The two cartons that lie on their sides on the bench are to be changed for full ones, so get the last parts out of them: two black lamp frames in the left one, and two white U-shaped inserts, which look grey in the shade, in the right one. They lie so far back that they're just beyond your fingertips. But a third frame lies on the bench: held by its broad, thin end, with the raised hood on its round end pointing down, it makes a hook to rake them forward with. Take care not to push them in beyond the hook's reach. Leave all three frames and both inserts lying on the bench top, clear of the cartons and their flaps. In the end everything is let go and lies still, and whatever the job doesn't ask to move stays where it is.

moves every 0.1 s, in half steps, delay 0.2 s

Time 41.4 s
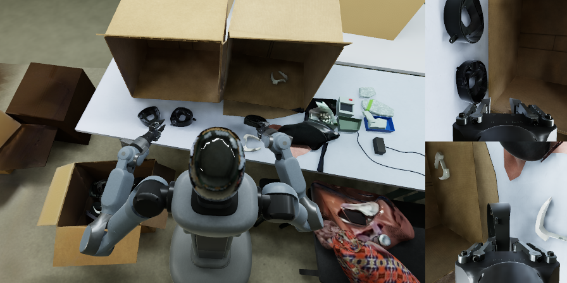C563 R568778423488566575480572433021e606770293 L440771417538539584502409541034e394754266

R559512611506510495490
R557512611506508495490
R559510611506508497490
R559512611506510497490e467496576
R559514609506510497490e466494578
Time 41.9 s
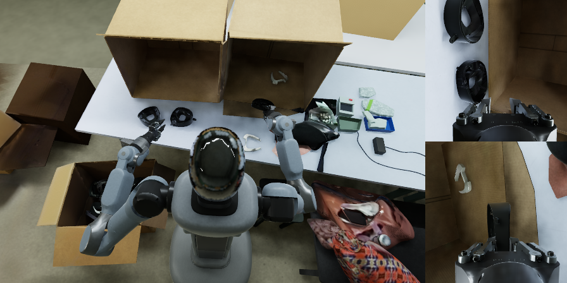C563 R582779452495560580478577440021e602769312 L440771417538539584502409541034e394754266

R555514609504508500490
R561512610504510498490
R559512611506510497490
R557516609506508497490
R559518609504510498490
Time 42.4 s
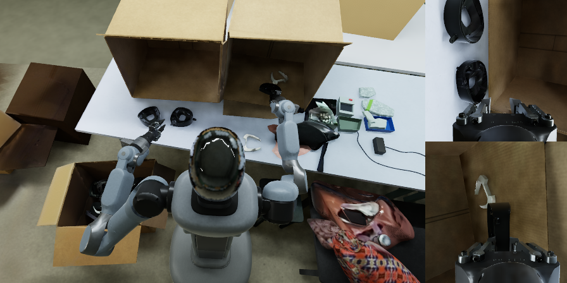C563 R595780482502554584476582448021e595764333 L440771417538539584502409541034e394754266

R559518609504510498490e461442594
R552518597504508498490e465436588
R549520584502508500490
R540518558500506498490
R526516538
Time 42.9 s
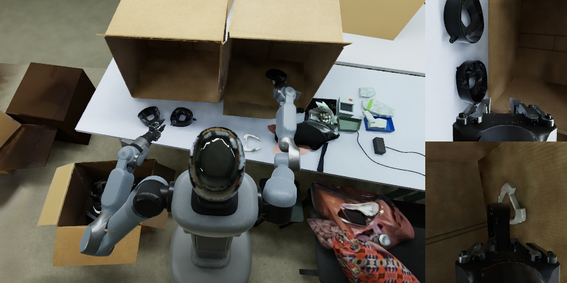C563 R608782509509549587475586455021e588751353 L440771417538539584502409541034e394754266

R514514517
R508508503
R502506498
R500502500
hold
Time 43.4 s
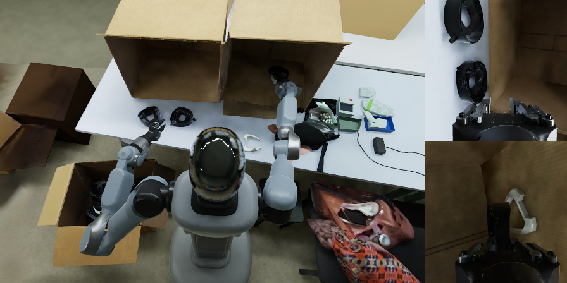C563 R611784514511549586474585454021e586742361 L440771417538539584502409541034e394754266

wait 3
R502510502
R502520504
R502538504
R503550506
R502548504
R502538502
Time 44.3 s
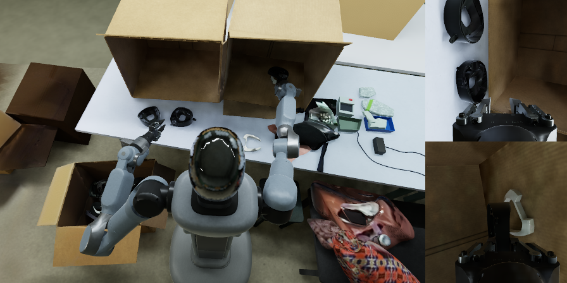C563 R612789515511548587475586455021e584741362 L440771417538539584502409541034e394754266

R493520487
R483514470
R464512445
R453512430
R444510423
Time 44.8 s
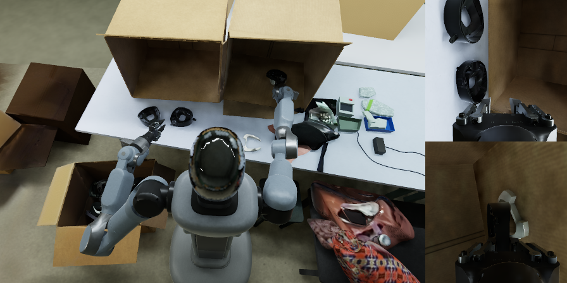C563 R609792511512549587475586455021e584746358 L440771417538539584502409541034e394754266

R442510423
R444512423
R446512421
R460496438
R472480457
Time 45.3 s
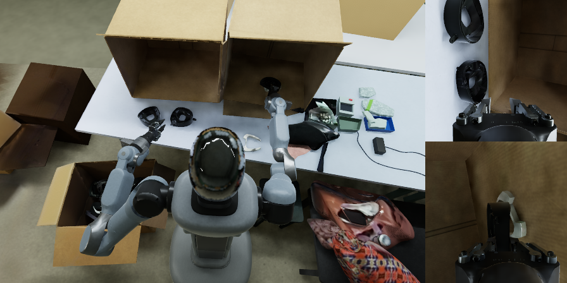C563 R595792493511548587475586456021e586763341 L440771417538539584502409541034e394754266

R502458500492500505490
R526438538489498507490
R560442580481496510490e525398608
R581468602471494515490e512346641
R574490577475498511490
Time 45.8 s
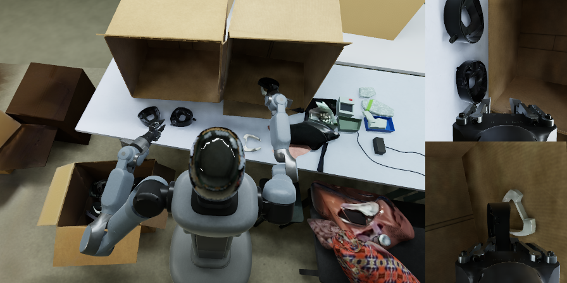C563 R595783496505557582472580446021e587757345 L440771417538539584502409541034e394754266

R549504545483502510490
R516518517488500505490
R506510501
R500508498
R498504498
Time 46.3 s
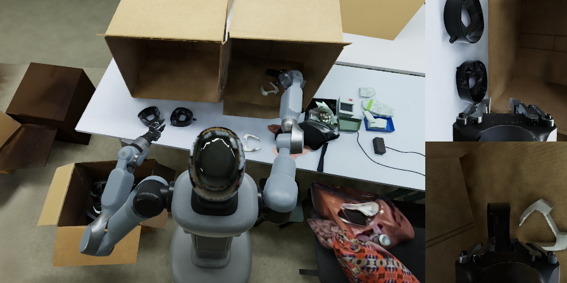C563 R606780508501567574468570436021e587734365 L440771417538539584502409541034e394754266

hold
hold
R500516502
R502534504
R502548502
R502548502
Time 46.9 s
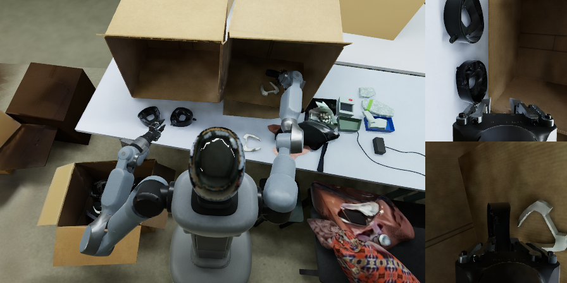C563 R606783509500567574469571437021e587734365 L440771417538539584502409541034e394754266

R493526489
R483510474
R467498453500498502490
R453494436
R442492425500496500490
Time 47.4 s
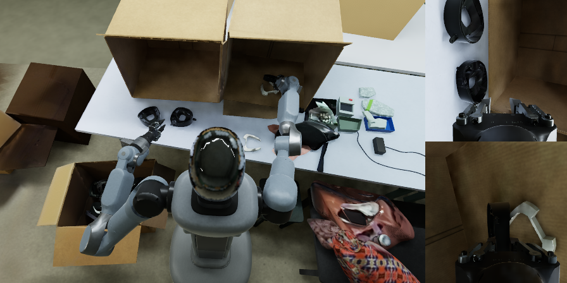C563 R602790504500569573468569435021e587741360 L440771417538539584502409541034e394754266

R433492418
R435494414
R435496414500496502490
R435494414
R437494412498498500490
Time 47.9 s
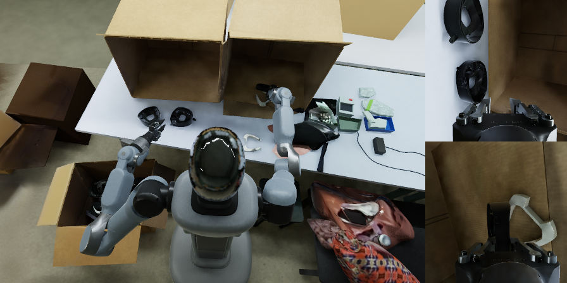C563 R587790483498569572469568434021e589760342 L440771417538539584502409541034e394754266

R437496412
R435496412500496502490
R435498412498496502490
R437498412
R433498412498496500490
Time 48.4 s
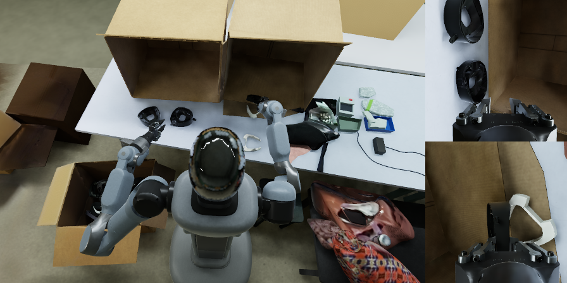C563 R571790460496571570469566432021e589771326 L440771417538539584502409541034e394754266

R435496412
R435496412498496500490e478528442
R435496412e472528443
R436496420500498504490
R442498423498498502490
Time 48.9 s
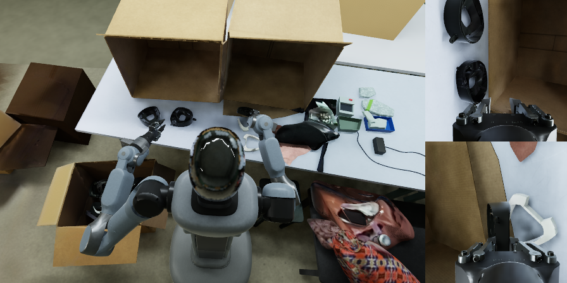C563 R555790438495572569470565430021e587777312 L440771417538539584502409541034e394754266

R456498444
R468496463e475514472
R488484483502498500490e474510484
R496474496504498502490
R507448507510500499490
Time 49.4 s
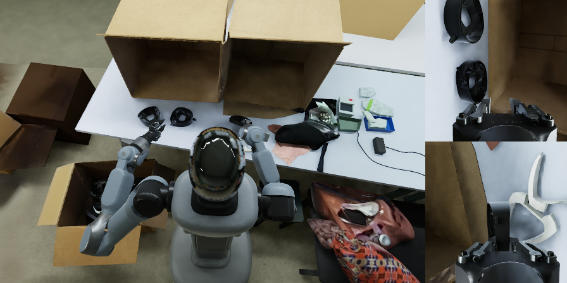C563 R545789425493573568471564428021e583780304 L440771417538539584502409541034e394754266

R501432508514498497490
R469452507522488496490
R434484503524478496490e484510459
R407516495522470496490e484512445
R399516498526466497490
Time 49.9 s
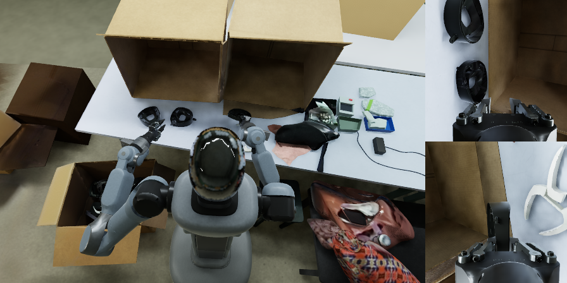C563 R539778427489562578479575437021e583780302 L440771417538539584502409541034e394754266

R399526498524466498490
R404530502526468495490
R414530505524472496490
R422532506518474496490e523492506
R448524507512482497490e526492516
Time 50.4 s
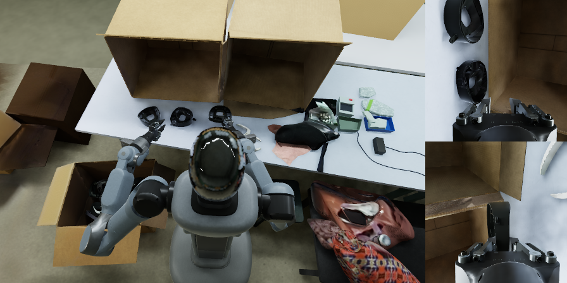C563 R513781428465541585498590456021e582781293 L440771417538539584502409541034e394754266

R470516505508488495490
R486508501504494498490
R500506502
R504504502
hold
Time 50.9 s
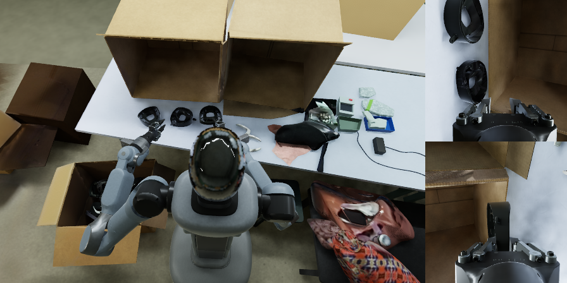C563 R505784429458536583504592462021e584780294 L440771417538539584502409541034e394754266

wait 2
R502520498504500500490
R501538494508500501490
R499576488508500501490
R499592486510500501490
R501582488
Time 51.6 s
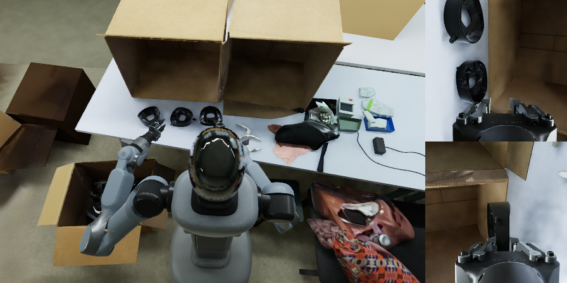C563 R505790429457529586503595469021e585780290 L440771417538539584502409541034e394754266

R501558494
R500520500
R496508498
R496500498
hold
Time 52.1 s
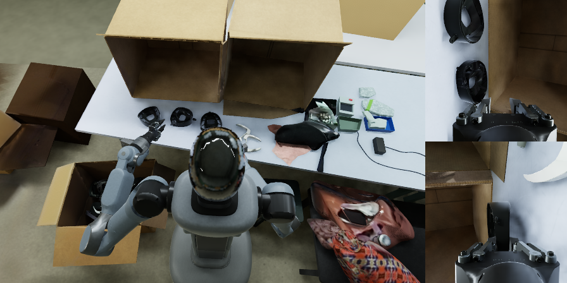C563 R505802427458528586503595470021e585780287 L440771417538539584502409541034e394754266

R498500498491500495538
R500502496483500492538
R498494496483500492531
R498490498485500491512
R501490490492500497500
